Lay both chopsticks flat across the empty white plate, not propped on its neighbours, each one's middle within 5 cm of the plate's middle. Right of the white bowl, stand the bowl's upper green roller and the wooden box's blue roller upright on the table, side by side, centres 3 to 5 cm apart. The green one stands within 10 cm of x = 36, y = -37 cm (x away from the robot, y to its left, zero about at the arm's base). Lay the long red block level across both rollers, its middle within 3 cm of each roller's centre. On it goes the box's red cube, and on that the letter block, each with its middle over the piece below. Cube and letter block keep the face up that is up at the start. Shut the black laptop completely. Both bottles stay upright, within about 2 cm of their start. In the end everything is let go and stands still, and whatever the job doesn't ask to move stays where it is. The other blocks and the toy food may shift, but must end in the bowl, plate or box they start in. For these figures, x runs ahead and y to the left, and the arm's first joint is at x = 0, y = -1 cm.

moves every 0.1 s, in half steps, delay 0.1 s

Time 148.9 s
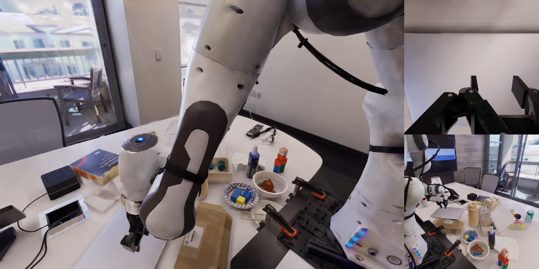C527 R454631341487599504473501404046e534480330

hold
hold
hold
hold
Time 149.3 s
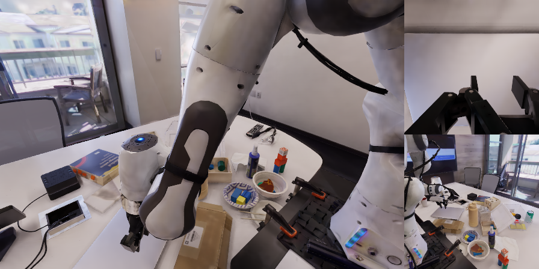C527 R454631341487599504473501404046e534480330

hold
hold
hold
hold
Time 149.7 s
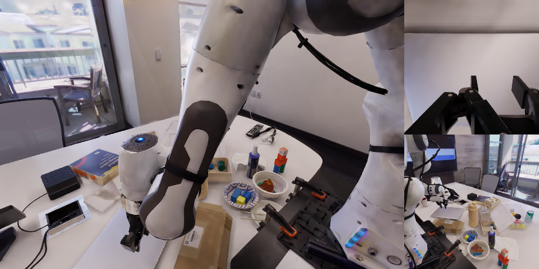C527 R454631341487599504473501404046e534480330

hold
hold
hold
hold
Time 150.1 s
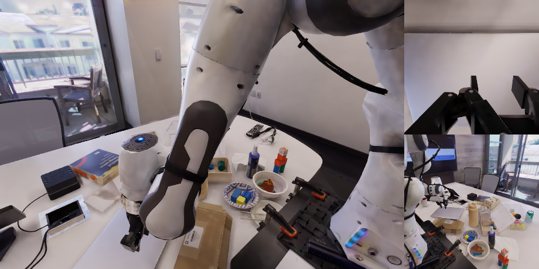C527 R454631341487599504473501404046e534480330

done
